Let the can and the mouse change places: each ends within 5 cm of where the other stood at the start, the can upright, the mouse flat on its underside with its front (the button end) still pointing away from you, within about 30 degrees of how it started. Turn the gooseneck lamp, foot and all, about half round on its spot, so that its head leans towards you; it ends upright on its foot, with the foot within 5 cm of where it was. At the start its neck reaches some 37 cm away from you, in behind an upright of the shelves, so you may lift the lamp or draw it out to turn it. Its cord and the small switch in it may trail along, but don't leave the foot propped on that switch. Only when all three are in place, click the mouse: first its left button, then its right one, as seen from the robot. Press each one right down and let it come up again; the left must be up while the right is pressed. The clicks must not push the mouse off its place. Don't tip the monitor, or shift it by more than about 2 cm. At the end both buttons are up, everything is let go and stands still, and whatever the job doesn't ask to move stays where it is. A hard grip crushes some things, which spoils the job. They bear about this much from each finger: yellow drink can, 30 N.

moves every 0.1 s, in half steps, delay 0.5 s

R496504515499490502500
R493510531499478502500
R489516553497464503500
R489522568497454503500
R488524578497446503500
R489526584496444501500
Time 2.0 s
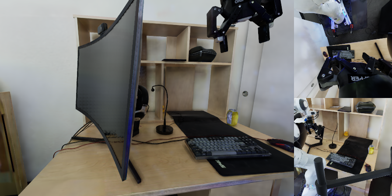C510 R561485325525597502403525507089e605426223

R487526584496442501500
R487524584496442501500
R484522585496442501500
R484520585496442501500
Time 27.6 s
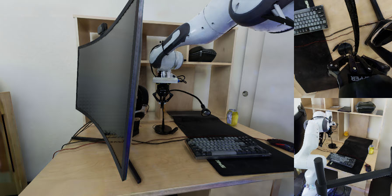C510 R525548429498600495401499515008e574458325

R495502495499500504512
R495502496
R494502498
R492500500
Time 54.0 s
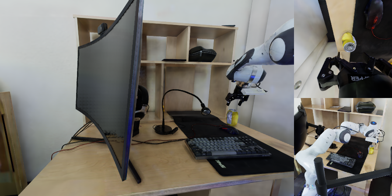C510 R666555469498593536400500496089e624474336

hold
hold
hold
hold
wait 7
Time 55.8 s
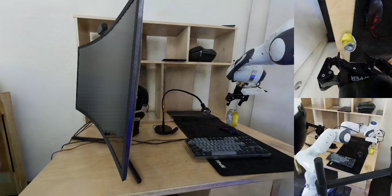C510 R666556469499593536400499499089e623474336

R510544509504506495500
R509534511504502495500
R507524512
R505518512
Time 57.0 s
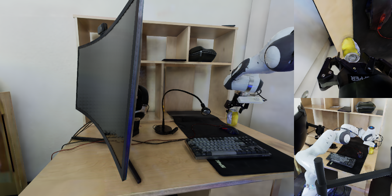C510 R667569468503594535401499512089e622479338

R504502507502500499495
R503502505
hold
hold
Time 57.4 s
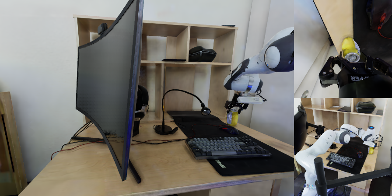C510 R667569468504593535401500512072e622479338

hold
hold
hold
hold
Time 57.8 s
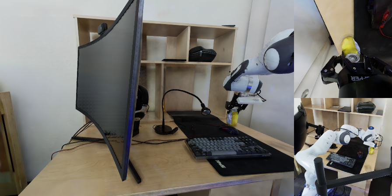C510 R668569469505593537401501512062e622480338

R500482500
R500466500
R499456498
R497450495
R494462490
R493474488
R492486483493500502500
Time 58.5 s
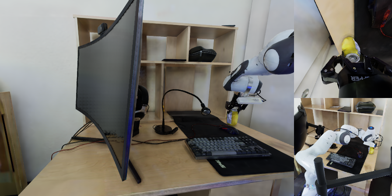C510 R668569470505593537401501512062e622481338

R492492483493500502500
R492494483493500502500
R494492484493500502500
R494492486
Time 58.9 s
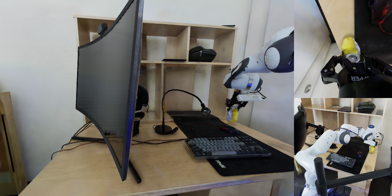C510 R669564471506592539401501512062e622479338

R495492488
R496496493
R498500493
R500504494
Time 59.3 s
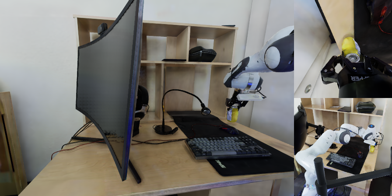C510 R668563471505592538401501513062e622479338

R499504496
hold
hold
hold
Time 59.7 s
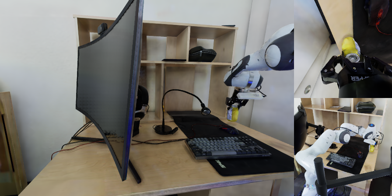C510 R668562470505593536401500512062e622478337

hold
hold
hold
hold
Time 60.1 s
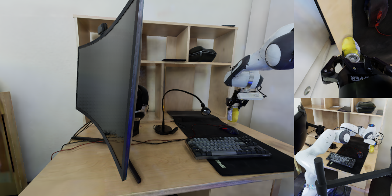C510 R668563469505593536401500513062e622477337

hold
R507502477
R512502449
R516500421
R515496402
R510492391499494502500
R497492416501494504500
R493492415503494505500
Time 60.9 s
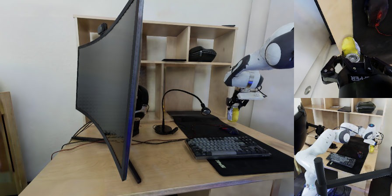C510 R669563468506593536401501514062e622474336

R493494413502494507500
R500496404505494505500
R501494423505494505500
R503490422505494505500
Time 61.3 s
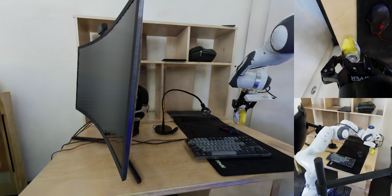C510 R673563457508593535401503515062e621465333

R504488418505496505500
R509490411505496505500
R505490431505496504500
R507488429505496504500
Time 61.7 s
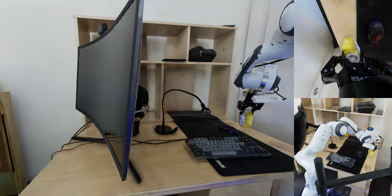C510 R674564445508594535401503514062e620455328

R509488426505496504500
R511488416505496504500
R510488434505496504500
R513486431506496502500
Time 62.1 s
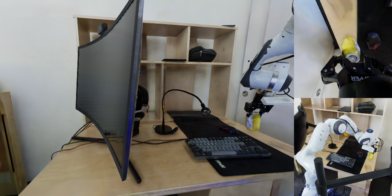C510 R677564431507594534401502514062e622447321

R514486429506496502500
R516488421506496502500
R513488439506496502500
R514490444506496502500
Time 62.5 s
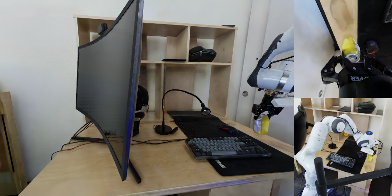C510 R678564419506594534401501514062e623441315

R512492451508498502500
R513496456508498500500
R513498460506498500500
R513496468506498500500
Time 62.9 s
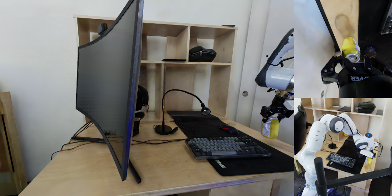C510 R680564409506594534401501514062e624437310

R511492484506498500500
R511496497506498500500
R511500505506498500500
R510506509506498500500
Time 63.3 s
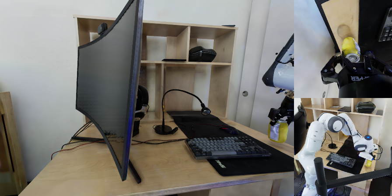C510 R681565399505594534401500513062e625434305

R512510510506498500500
R514512510506498500500
R516514511506498500500
R517512513
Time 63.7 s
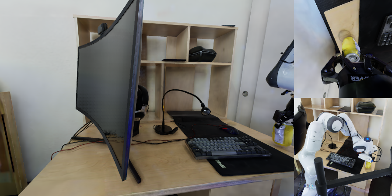C510 R682566395505594534401500513062e625433304

R518510516
R517506519
R517504519
R517502521
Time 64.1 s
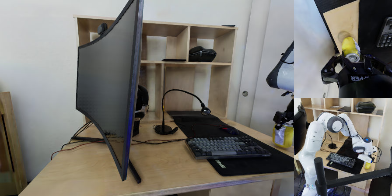C510 R681567394504594534401500513062e626433304

R519502520
R517502519
R515502519
R510502515
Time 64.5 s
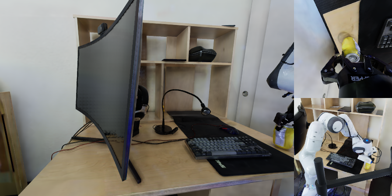C510 R681569393504594534401500513062e627433304

R505502512
R500500506
hold
hold
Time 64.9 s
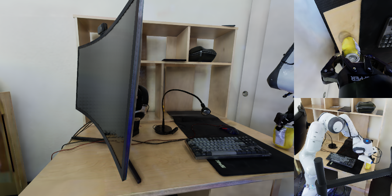C510 R682569394504593536401500512062e627433304

R497498497
R497498495
R497498495
R497498495
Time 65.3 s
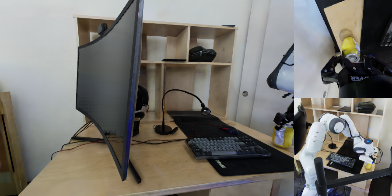C510 R683569396504593537401500512062e628434305

R497498495
R497498495
R497498495
R497498495
R497498495
R497498495
R497498495
R497498497
R499496498
R499496498
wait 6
R499502502500500500527
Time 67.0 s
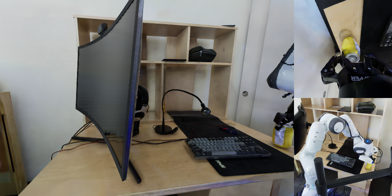C510 R683569396504593537401500512062e628434305

R499502502500500500527
R499502502500500500525
R499502502500500500515
R499502502500500500506
hold
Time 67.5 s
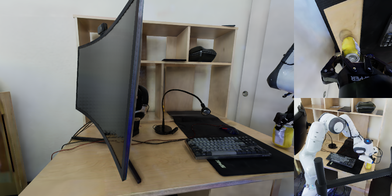C510 R683569396504593537401500512063e628434305

hold
hold
hold
hold
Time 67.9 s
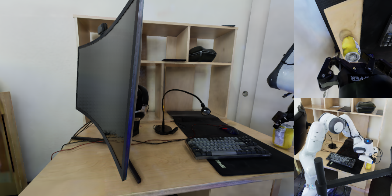C510 R683569396504593537401500512089e628434305

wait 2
R502476501
R502450501
R493418510500496500500
R480394519500494500500
R459412536502486501500
R443442548504480501500
R432474558504476501500
R452496545502480501500
R454504552504478499500
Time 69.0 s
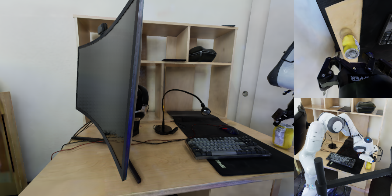C510 R683562398504593538401501510089e626432302

R456508558504476499500
R448510573506472500500
R464510561506478502500
R463518564506478502500
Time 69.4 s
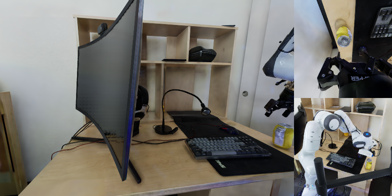C510 R674554404501591541400500503089e622429299

R463524566508478502500
R454530574508474502500
R466524563506480502500
R468532564508480502500
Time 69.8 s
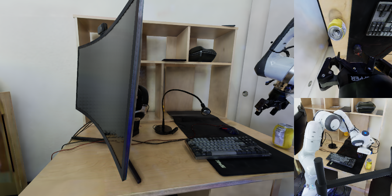C510 R665554411497591542400500492089e622430301

R466538567508480502500
R460546574510476503500
R474540561508482502500
R477542560508484502500
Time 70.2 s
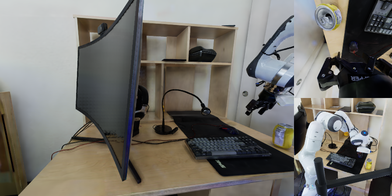C510 R656557419491589544402500480089e623433306

R482538557508486500500
R482536555508486500500
R485532554508486500500
R490528549506490500500
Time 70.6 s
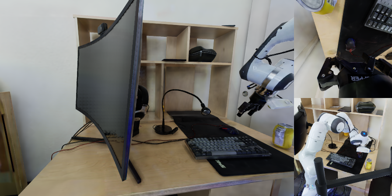C510 R649561425486588545404499471089e624437310

R499520539506492500500
R501516534506494500500
R501514532506494500500
R500514529506494500500
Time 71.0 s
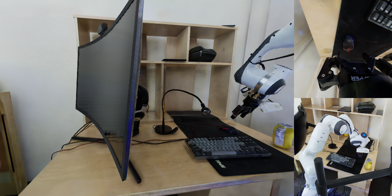C510 R644566431481587545407499464089e626442315

R500514529506494500500
R502516530504496499500
R502514530504496499500
R505512526
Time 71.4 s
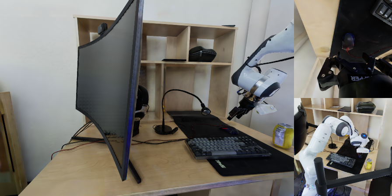C510 R642569435479587546408499460089e627445318

R506508523
R507506519
R510504515
R508504515
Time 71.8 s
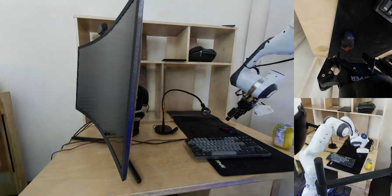C510 R640571437478586546409499458089e628447319

R508504515
R509506513
R508506508
R507504504
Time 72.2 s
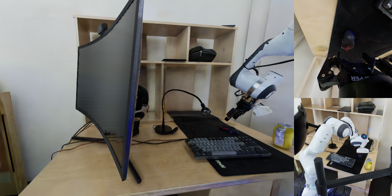C510 R639571437477586546409499458089e628448320

R504502501
hold
hold
hold
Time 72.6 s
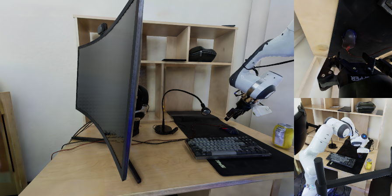C510 R640572439477585547410500457089e628448320

hold
hold
hold
hold
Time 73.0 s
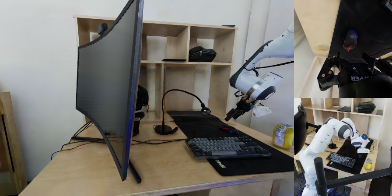C510 R641572440478585547410500457089e629449321

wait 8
R500524500499506502500
R501550502499510502500
R501576504499510502500
R498594506499508502500
R500578508501506502500
R502564515503504503500
R503550519505502504500
R504536522
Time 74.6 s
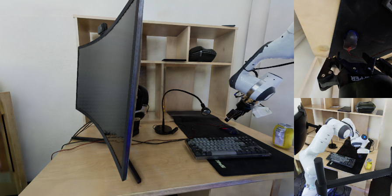C510 R641574439479586547409500458089e630451322

R505528520
R503518519
R503512518
R501508517
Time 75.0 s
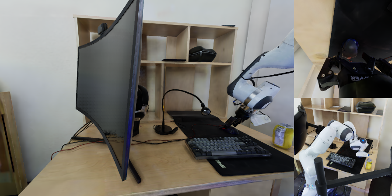C510 R640586437480586546408499461089e632456325

R501506517
R502506515504500499460
R502508515504500499460
R501508513504498499460
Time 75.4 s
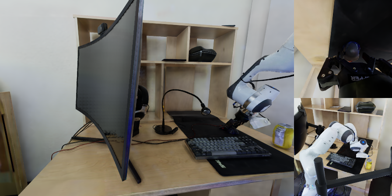C510 R641589438480586547408499462089e633459326

R500508508502498501460
R498506506502500501460
R499506502500500500460
R498506499500500500460
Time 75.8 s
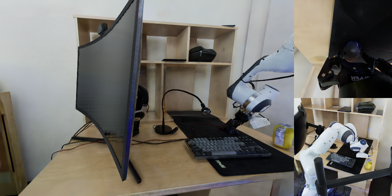C510 R641589439480586547408499462076e633460326

R499506498
R499506498
R499506498
R499506498
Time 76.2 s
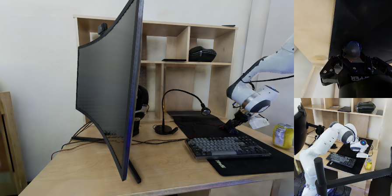C510 R641589440480585549408500462069e633461327

R499488498
R499470498
R499458496
R499446496
R497448495
R496452493
R495462488
R494470486
R492472483
R492472483
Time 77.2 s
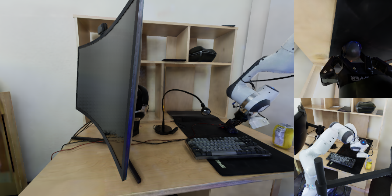C510 R641588441480585549408501462069e633460327

R494474484
R496480484
R497488487
R499496489
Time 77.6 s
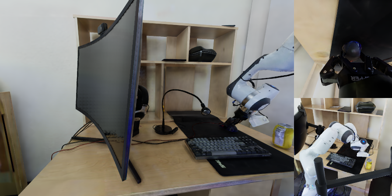C510 R641586442480584550408501461069e633459326

R502504494
R502506501
R503506505
R502504507
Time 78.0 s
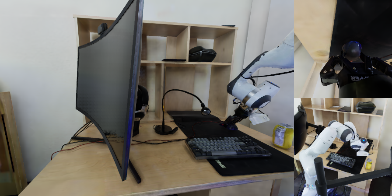C510 R641582441479585549408500462069e632457325

R500504506
R500504506
R500504506
R500504506
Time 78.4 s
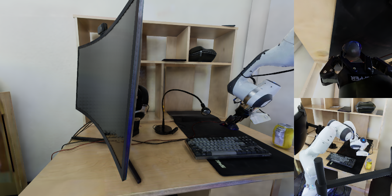C510 R641582439480585548408500462069e631455324

R500504506
R500504506
R500502506
R502500509
R502500509
R500500506
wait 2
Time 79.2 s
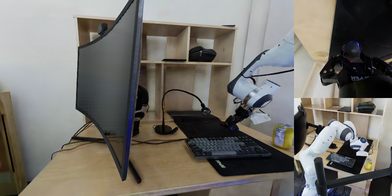C510 R641583439480585548408500462069e631455324

hold
hold
hold
R519500514
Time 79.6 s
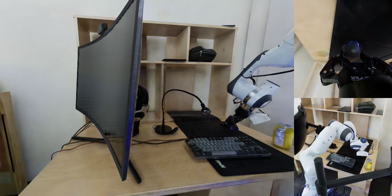C510 R641583440480585548408500462069e632456325

R536500527500498500490
R556502545
R572506556498498501490
R569508557
R567510563498498501490
R566512568
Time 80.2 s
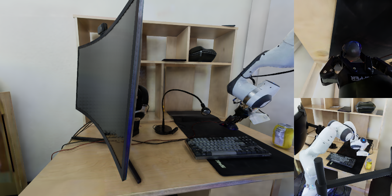C510 R642582442480585549408501461069e632457325

R561512569499498502490
R565512572499498502490
R561512569
R556510566498498501490
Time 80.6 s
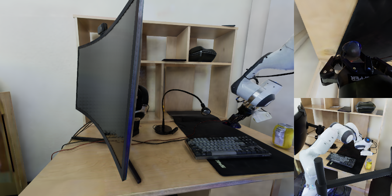C510 R651582447479585548408501460069e634462327

R544510556
R532516549
R523522542
R517524536
